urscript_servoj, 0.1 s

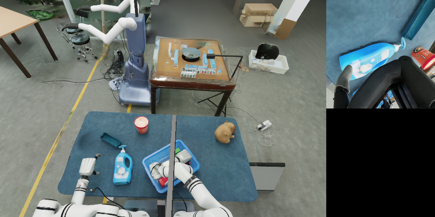R joints 103 -121 17 -46 57 100 -39, 419 -143 72, 33 6 -94, 55 -82 13, 39, tips 2 90 127, -12 122 156, -15 76 85, -31 80 76, -49 80 72. L joints -5 -66 -1 -91 84 84 8, 322 414 172, 42 -37 -82, 89 1 45, 96, tips 7 64 141, 20 153 141, 24 82 98, 35 81 74, 51 81 66. Camera -63 19 1266, 62 -1 -79, 1 -100 3
servoj([1.8047, -2.1087, 0.2929, -0.8046, 0.9983, 1.7385, -0.6758]) # right
rq_move(159) # right
set_thumb([0.002, 0.090, 0.127]) # right
set_index([-0.012, 0.122, 0.156]) # right
set_middle([-0.015, 0.076, 0.085]) # right
set_ring([-0.031, 0.080, 0.076]) # right
set_little([-0.049, 0.080, 0.072]) # right
servoj([-0.0909, -1.1606, -0.0184, -1.5941, 1.4624, 1.4662, 0.1352]) # left
rq_move(0) # left
set_thumb([0.007, 0.064, 0.141]) # left
set_index([0.020, 0.153, 0.141]) # left
set_middle([0.024, 0.082, 0.098]) # left
set_ring([0.035, 0.081, 0.074]) # left
set_little([0.051, 0.081, 0.066]) # left

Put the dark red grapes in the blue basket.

servoj([1.8012, -2.1319, 0.2844, -0.7687, 0.9924, 1.7240, -0.6835]) # right
rq_move(255) # right
set_thumb([0.002, 0.090, 0.128]) # right
